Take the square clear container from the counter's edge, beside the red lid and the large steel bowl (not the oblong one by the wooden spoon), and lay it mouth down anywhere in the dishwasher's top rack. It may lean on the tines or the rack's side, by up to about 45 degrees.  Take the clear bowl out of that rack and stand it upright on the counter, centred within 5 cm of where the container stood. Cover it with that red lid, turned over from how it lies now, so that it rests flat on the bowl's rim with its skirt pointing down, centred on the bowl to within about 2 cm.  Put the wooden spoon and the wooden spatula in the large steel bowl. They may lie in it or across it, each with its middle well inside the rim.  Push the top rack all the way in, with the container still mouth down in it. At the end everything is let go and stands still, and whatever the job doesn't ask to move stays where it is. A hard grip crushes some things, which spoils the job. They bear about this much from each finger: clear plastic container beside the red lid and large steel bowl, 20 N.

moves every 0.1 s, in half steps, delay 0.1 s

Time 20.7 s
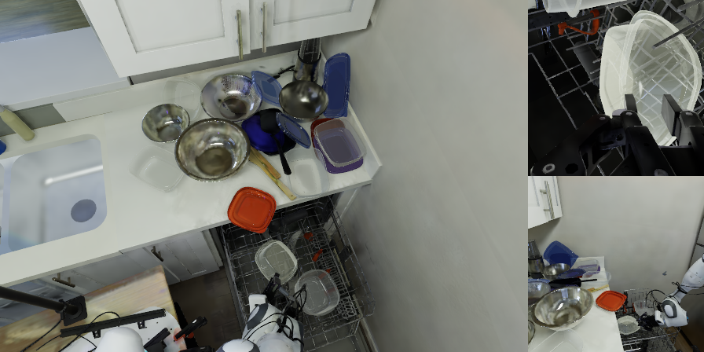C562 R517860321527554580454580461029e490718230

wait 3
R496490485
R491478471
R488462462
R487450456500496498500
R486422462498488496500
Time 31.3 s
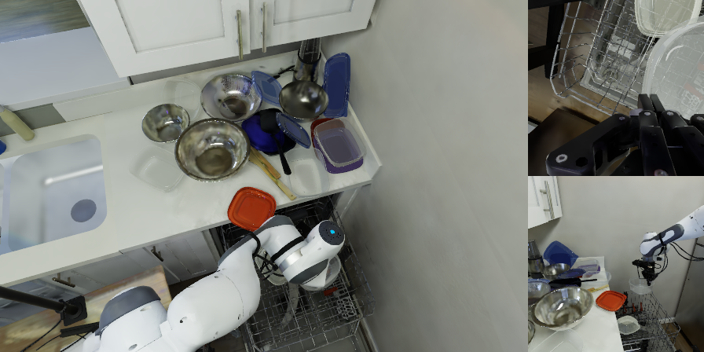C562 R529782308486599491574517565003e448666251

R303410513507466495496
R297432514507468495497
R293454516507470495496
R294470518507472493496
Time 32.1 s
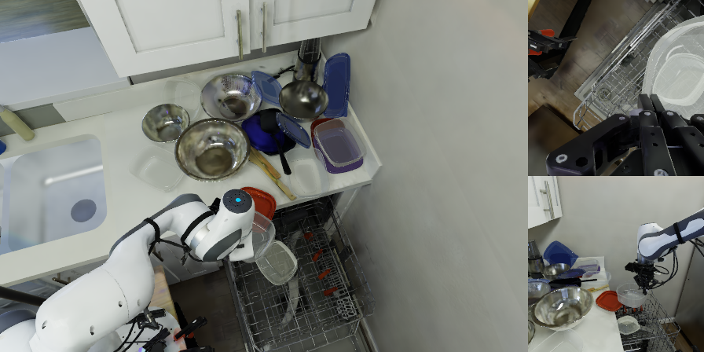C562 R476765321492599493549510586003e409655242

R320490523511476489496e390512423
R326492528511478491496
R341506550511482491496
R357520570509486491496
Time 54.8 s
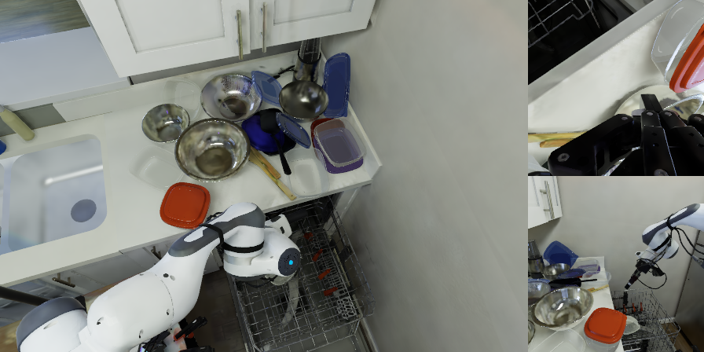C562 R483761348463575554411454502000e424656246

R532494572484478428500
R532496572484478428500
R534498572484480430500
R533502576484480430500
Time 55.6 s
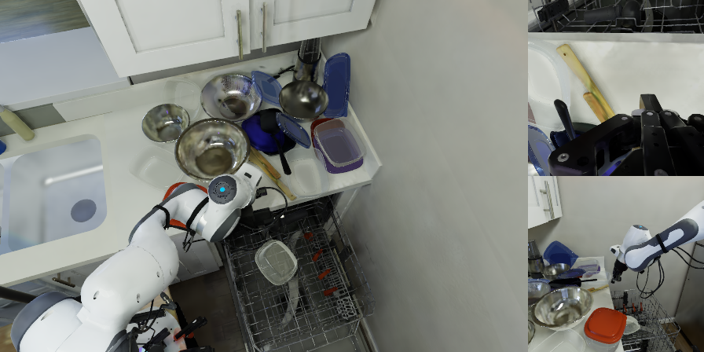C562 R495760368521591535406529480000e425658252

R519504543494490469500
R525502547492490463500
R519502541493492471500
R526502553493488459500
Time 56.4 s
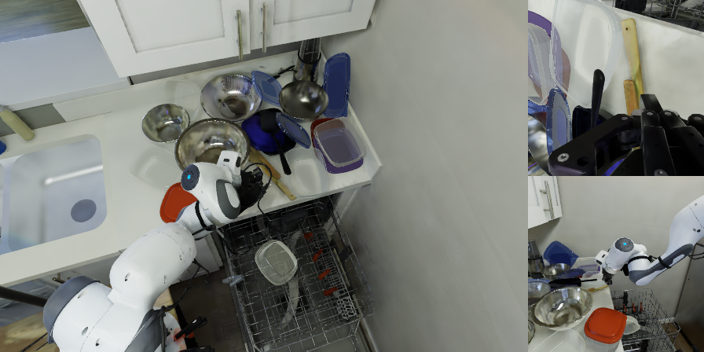C562 R502761383553576537433565463000e435663261

R542588636530462504500
R539588617525470513500
R534580601519478512500
R525562581513488508500
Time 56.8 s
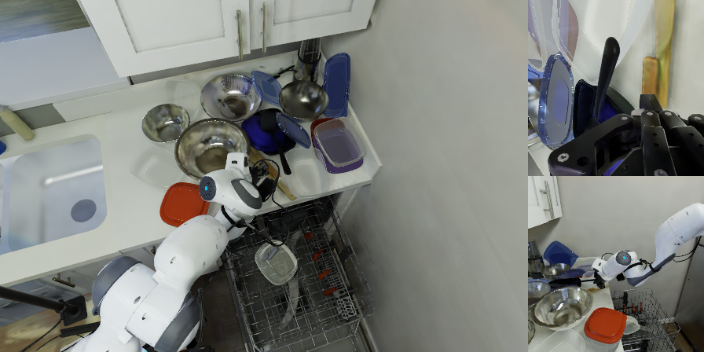C562 R506771397548570553442570459000e446673271

R516542566510492503500
R509520547506496501500
R502504534
R497496524
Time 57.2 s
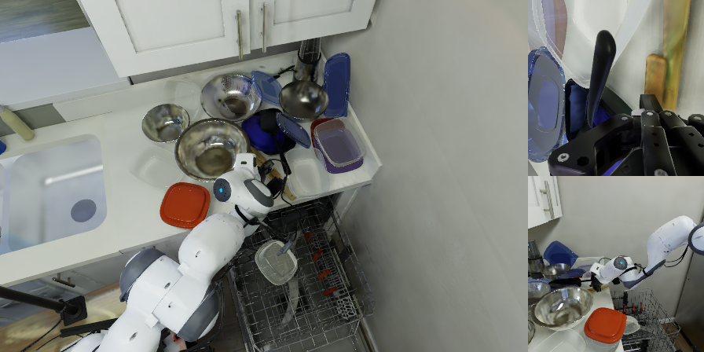C562 R510781405543570558441570459000e454683277

R494492517
R492494513
R493494511
R495496507
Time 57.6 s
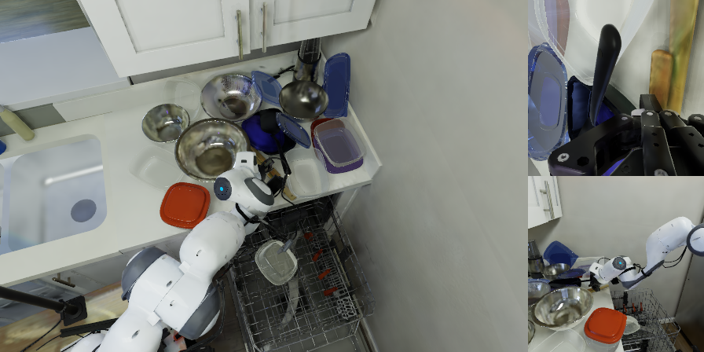C562 R510780407542569559442570460000e454684278

R498498504
hold
hold
hold
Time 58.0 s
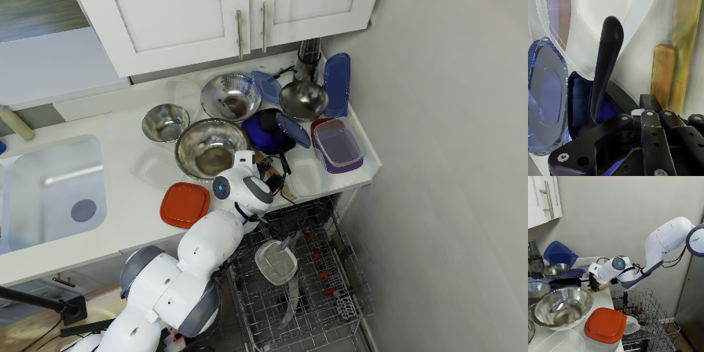C562 R510780408543569559442571459000e454684279

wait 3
R508516515
R517528528
R520532533
R524540535
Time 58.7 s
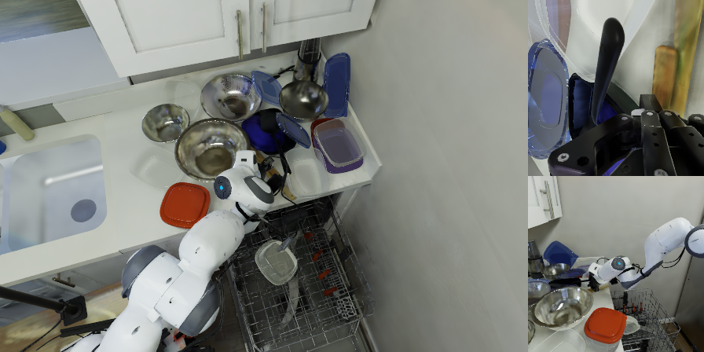C562 R511781409543568559441571460000e454686280

R524538535
R524534533
R519524526
R518520522
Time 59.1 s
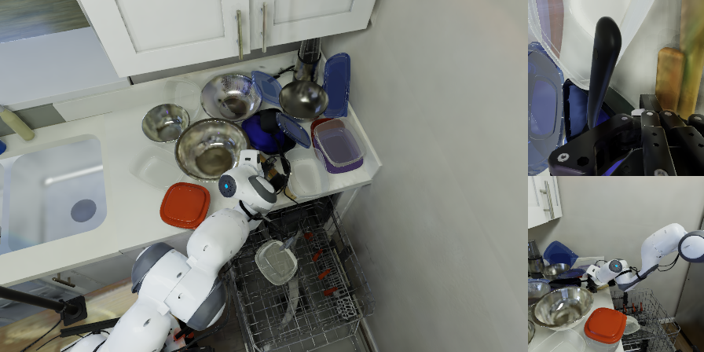C562 R513786413542569559440570461000e457691283

R516516520
R516516518
R516518518
R516518516
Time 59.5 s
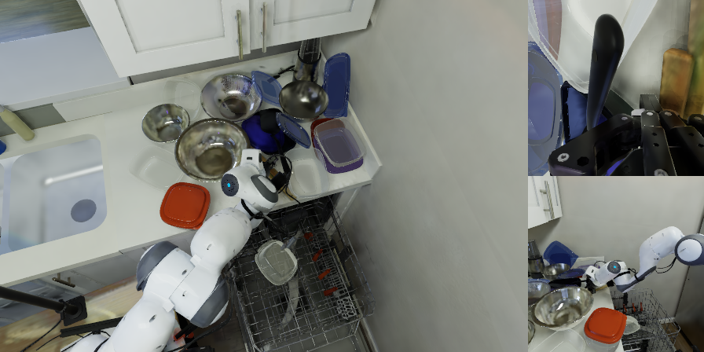C562 R514788415542568560440570461000e458694284

R516518516
R514514514
R511510509
R507508507
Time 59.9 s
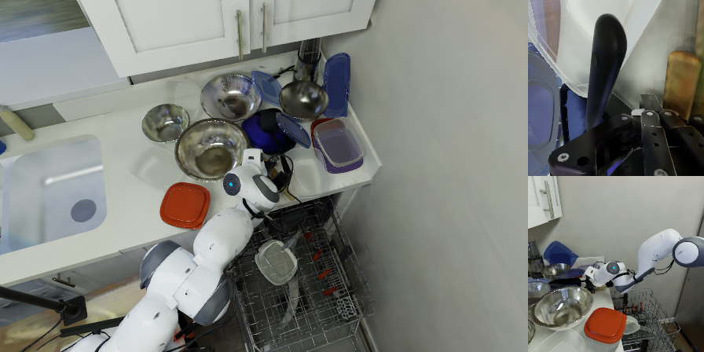C562 R515789416542568560440570461000e459696285

R507506505
R508506503
R508506503
R506506503
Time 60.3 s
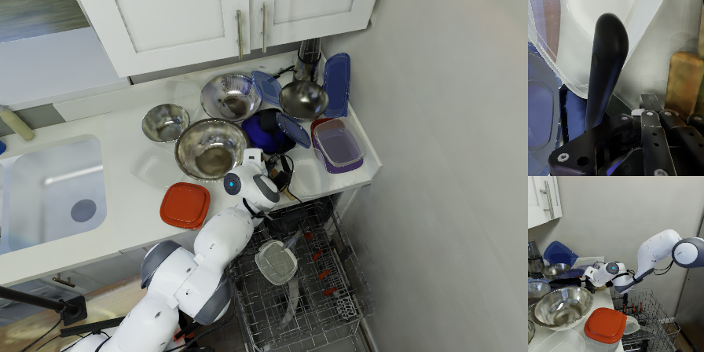C562 R516790417542568560441571461000e459697286

R502504502
hold
hold
hold
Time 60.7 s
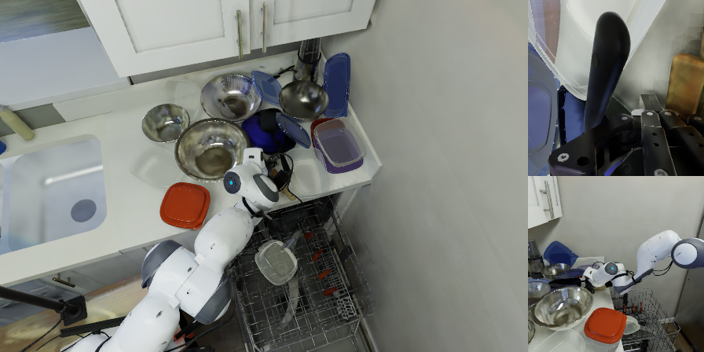C562 R516791417543569559442571460000e459698286

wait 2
R492500485
R481500470
R474500461
R469498452
R468492448
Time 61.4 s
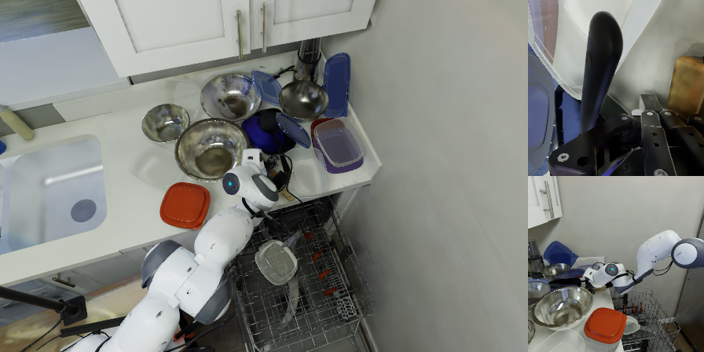C562 R515792416543568559443571459000e459698286

R471490454
R473490457
R473490459
R473492459
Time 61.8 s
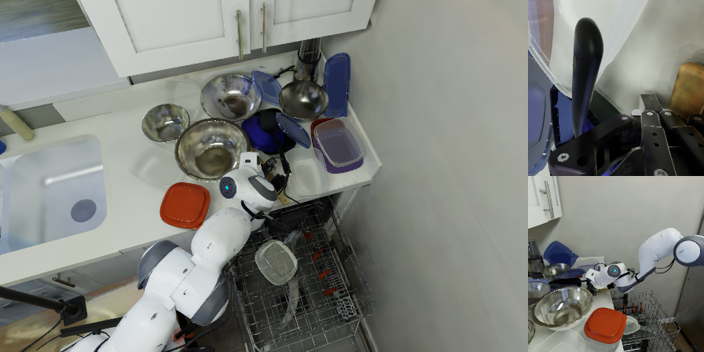C562 R513792414543568559443571459000e458695285

R473492457
R473492457
R475490459
R478490463
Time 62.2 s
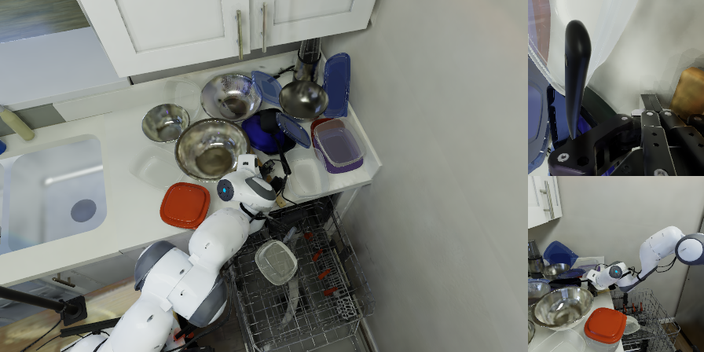C562 R512792412543568559443571459000e457693284

R482490468
R483492470
R485492472
R485492474
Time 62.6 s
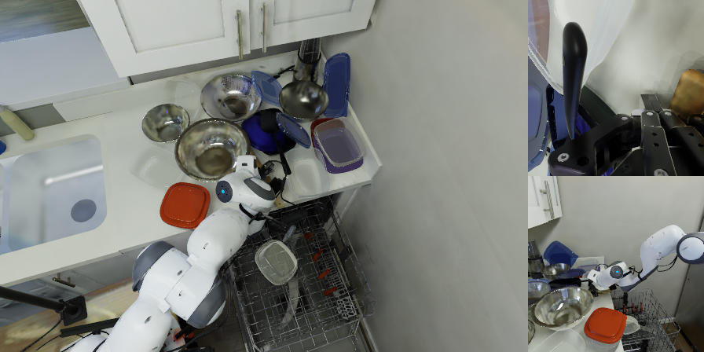C562 R511791410543568559443571459000e456692284

R485492474
R486492478
R490492483
R495496491
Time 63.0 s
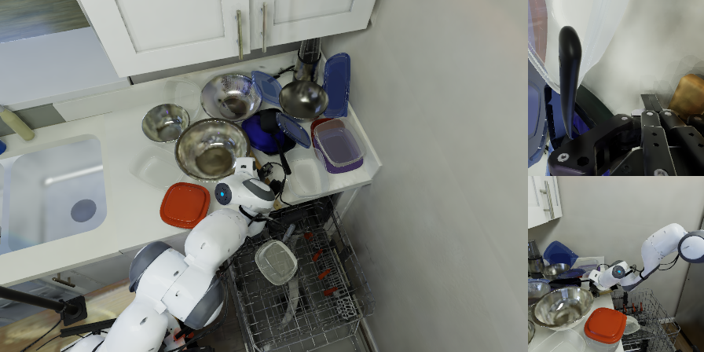C562 R510791408543569559442571459000e455690283

hold
hold
R502504504
R501504506
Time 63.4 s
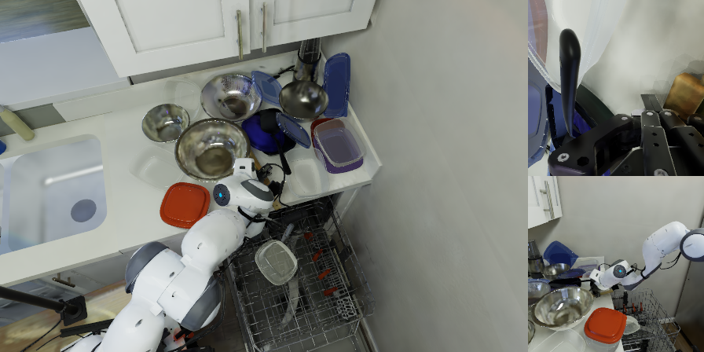C562 R509790406543569559442571460000e454688282

R501504506
R502504504
R502504504
R502504504
R501504506
R502504504
R502482504
R502460504
R501442494497500506540
R500426480493500511540
R498428451486500520540
R493438423479500526531
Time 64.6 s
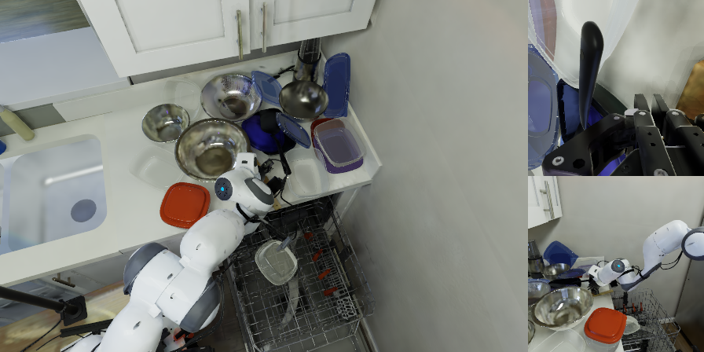C562 R510784408540571558438568461015e454686280

R493452403472502531522
R486460394468500532513
R482470399468498534500
R479476407468498536500
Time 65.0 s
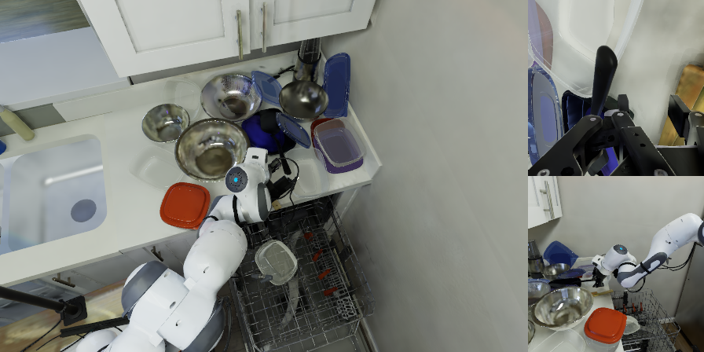C562 R511776399530581550426553458041e458680269

R482490413465498544500
R488500418462498552500
R492502433466498552500
R498502451470498553500
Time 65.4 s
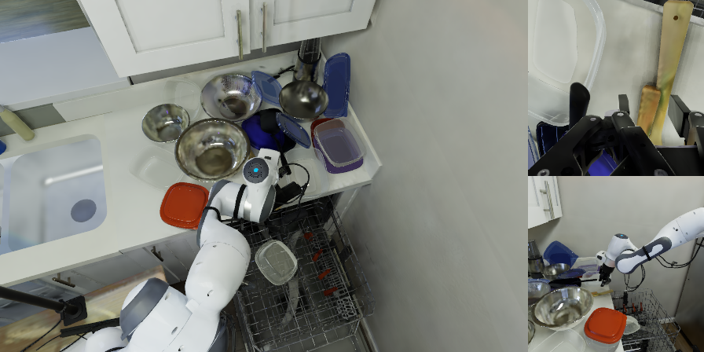C562 R511775386512593534416528454041e461678261

R497502471478496546500
R496504485485496539500
R492500499493494527500
R489496505498492518500
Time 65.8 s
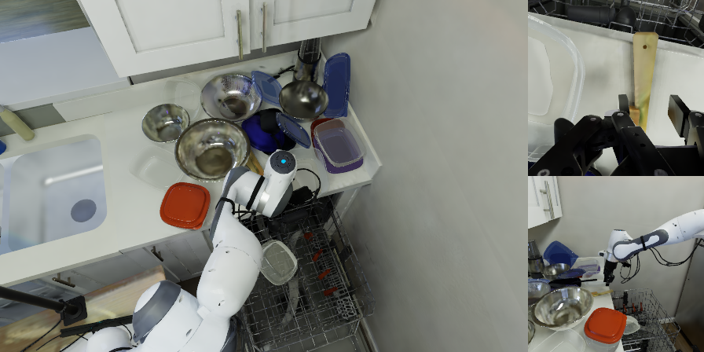C562 R512776380495598521411506455041e465682260

R487492509501492512500
R485488508501492508500
R485488504501492508500
R485488504501492508500
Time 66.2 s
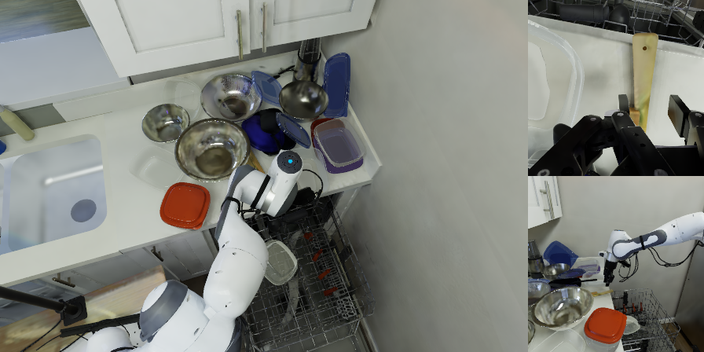C562 R512777380492597521411502454041e467684261

R490490503501492506500
R494494501
hold
hold
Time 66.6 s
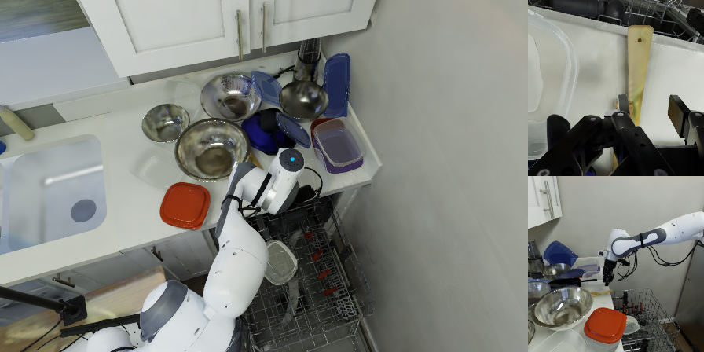C562 R511775381488597521413500451041e467684261

hold
hold
hold
hold
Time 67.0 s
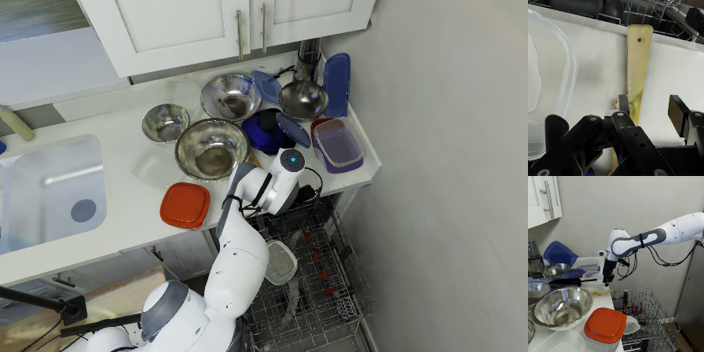C562 R510775381488597521413500451041e467685261

hold
R499526506
R496550514500498500500
R496552516
R498560520
R503558523501498494500
R508544521501498492500
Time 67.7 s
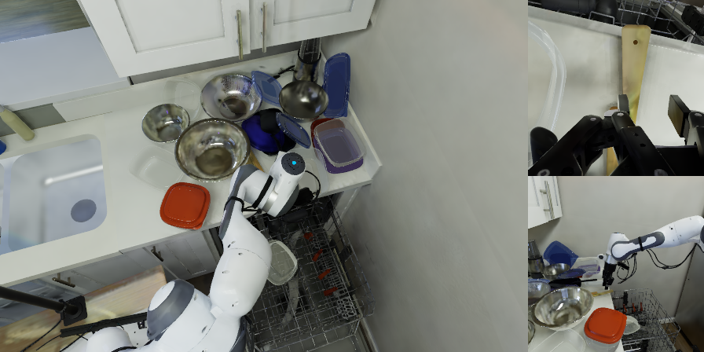C562 R508781381484597521413496450041e469687262

R510540521501500490500
R512536520501500490500
R512534518501500490500
R512526516501502492500
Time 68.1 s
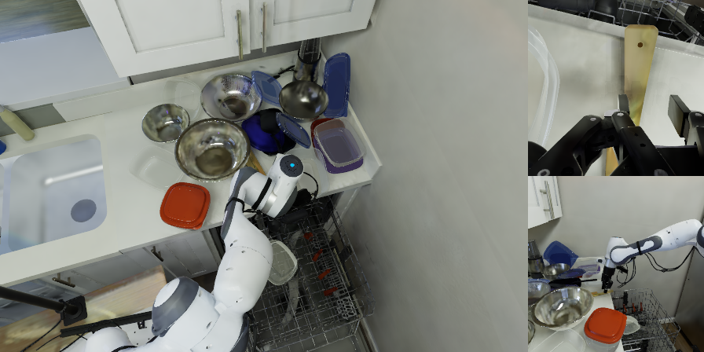C562 R508787382484597520414497449041e471690264

R512524516501502492500
R512524516501502492500
R512524516501502492500
R510526517501502490500
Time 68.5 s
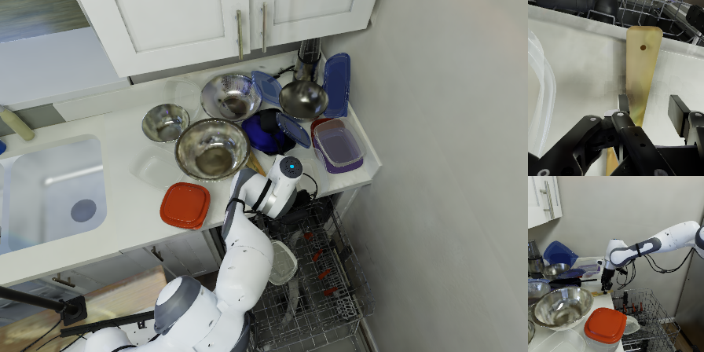C562 R507790383484597521414496449041e471691265

R510528517501502490500
R510522515499502490500
R511518513499502492500
R513512512499504492500
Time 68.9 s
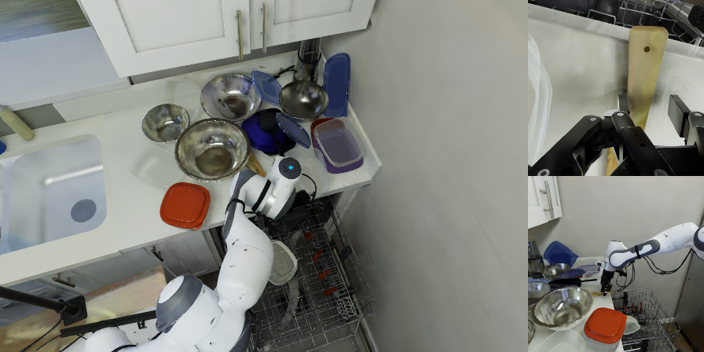C562 R507792384484597520414497449041e472693265

R513508512501504492500
R513508510501504492500
R513508510501504492500
R509506507499504494500
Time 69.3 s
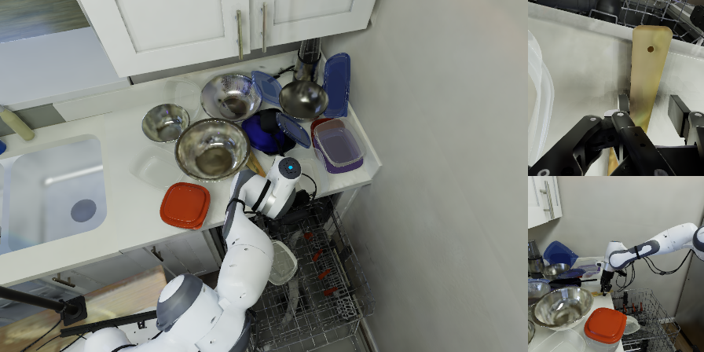C562 R507793384484597521414497449041e472693266

R505504507
R502502504
hold
hold
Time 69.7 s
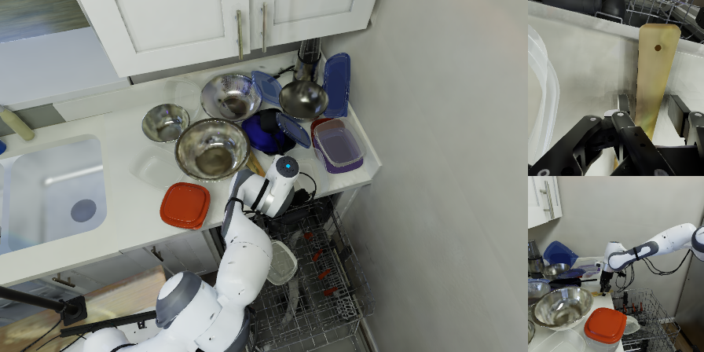C562 R508794385487597520414499450041e471693267

hold
hold
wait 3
R500498498500498500460
R500498498500498500460
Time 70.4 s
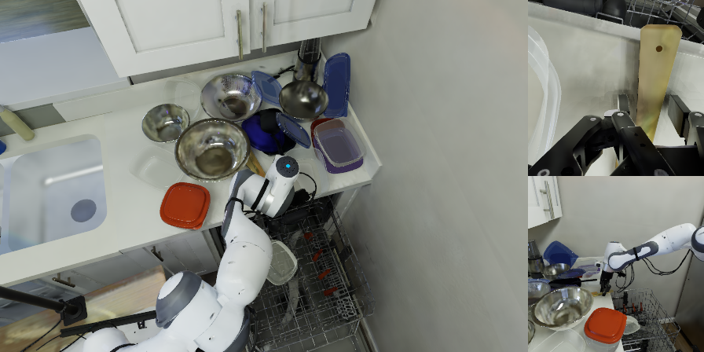C562 R509794385488597520413499450041e471693267

R500498498500498500460
R500498498500498500470
R500498498500500500477
R500498498500498500477
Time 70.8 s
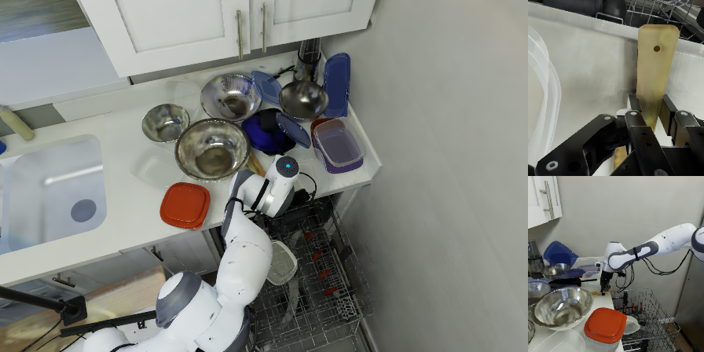C562 R509794385488597520413500450023e471693267

R500498498500498500477
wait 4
R491494495498504498490
R481488490494510497490
R473484487493516495490
R468480480489522495490
R474480463489518495490
R484482448491514493490
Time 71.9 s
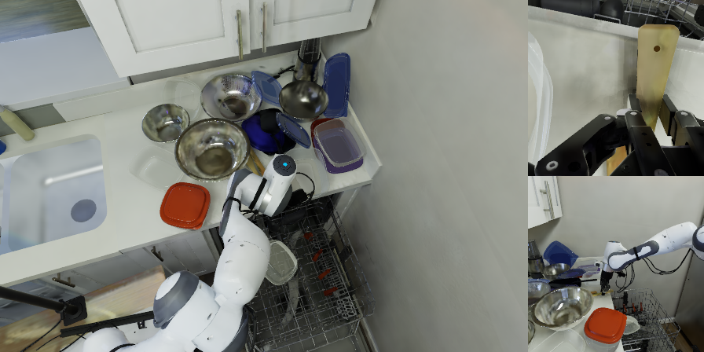C562 R507792385489597519411499454023e470691267

R497484421491510493490
R508486400491510495490
R511486387493508495490
R510484384494508497490
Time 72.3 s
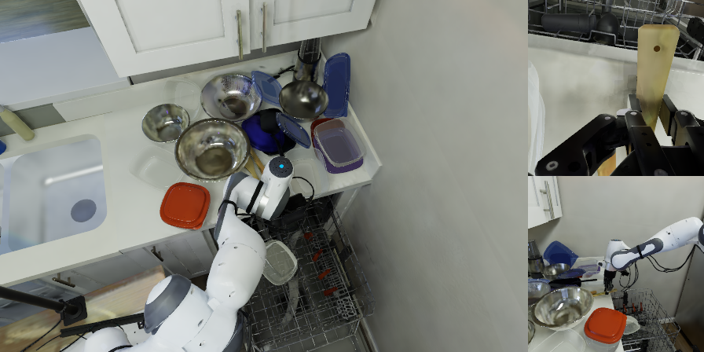C562 R508790377492598516410500457023e468686263

R504484380496504498490
R502482377
R503480369
R506478362496502498490
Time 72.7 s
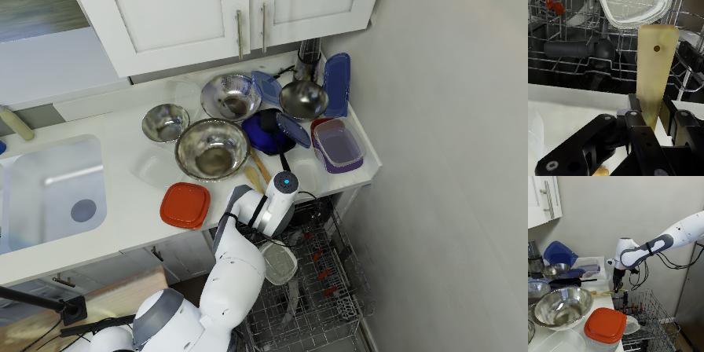C562 R512788362493599514409499458023e465679254

R505456372
R501432385
R495388419
R489354440
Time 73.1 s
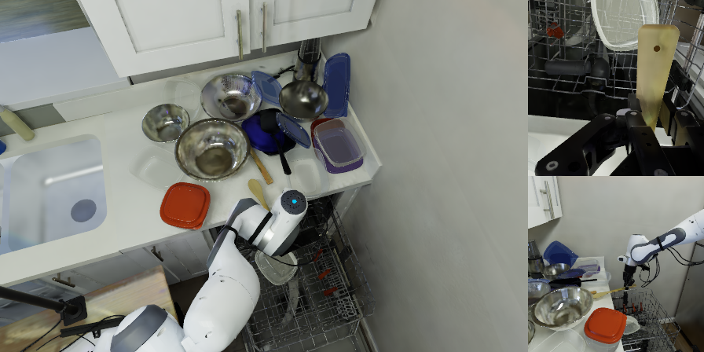C562 R516782346493599514409499458023e458671246

R476334463494502497490e364428508
R468324480492500497490
R439358525493500495490
R410394564493500495490
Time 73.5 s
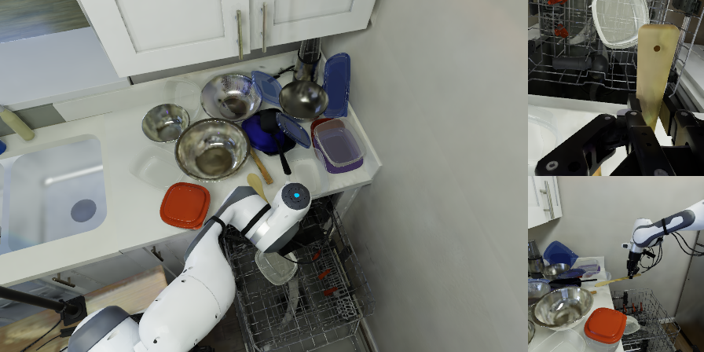C562 R514759342494599513409500458023e444662245

R386442597492500497490
R372474616492504499490
R375496622490504499490
R381508625488504501490
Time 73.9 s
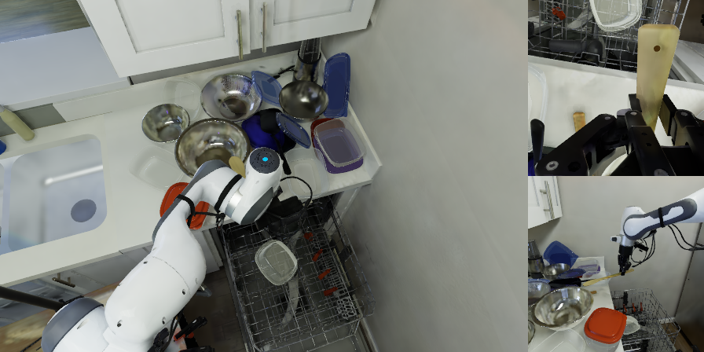C562 R498748356498600510410503456023e437660250

R386526628486504500490
R390540628484504500490
R403550621484504500490
R410554612484504502490
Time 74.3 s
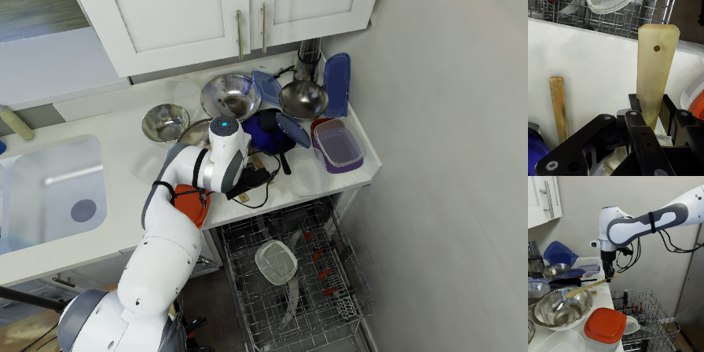C562 R479750373503600502412504453023e442665258

R432554595484506502490
R448554579486506500490
R469556559488506501490e512560582
R481558544490506501490
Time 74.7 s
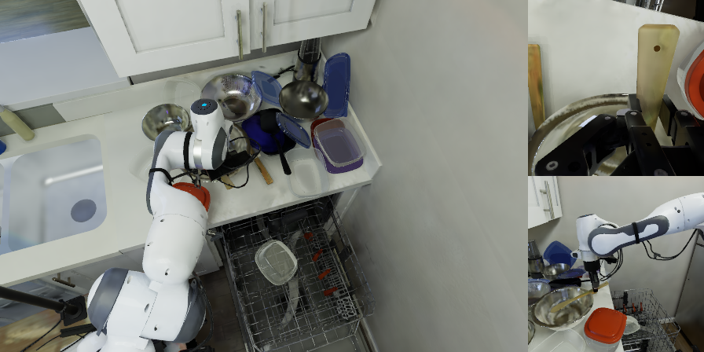C562 R467758386504600495412502452023e447674271

R492550531492506499490
R495540522492506499490
R498526516494508499490
R497514512496508498490
